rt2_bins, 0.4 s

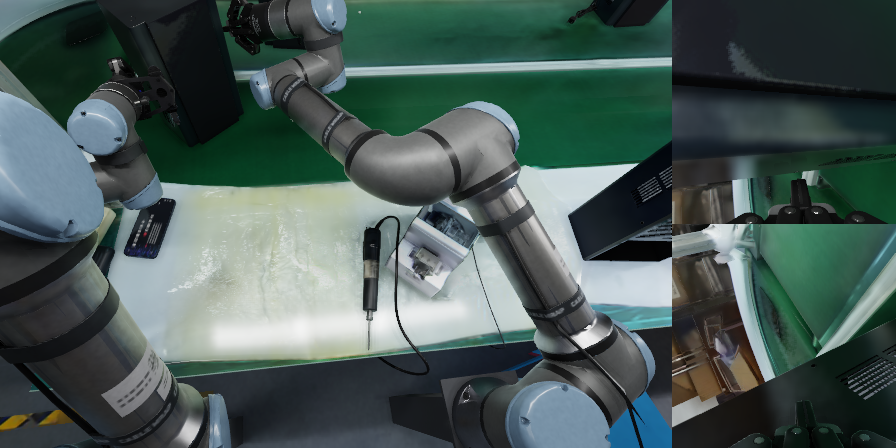R 910 152 205, 45 80 -40, -47 -17 -87, 1. L 753 342 191, 88 13 -45, -43 -16 -89, 1. Camera 77 0 753, 44 -10 -89, -11 -99 5

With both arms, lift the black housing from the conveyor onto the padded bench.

0 129 133 127 129 129 132 254 132 127 127 128 128 128 255
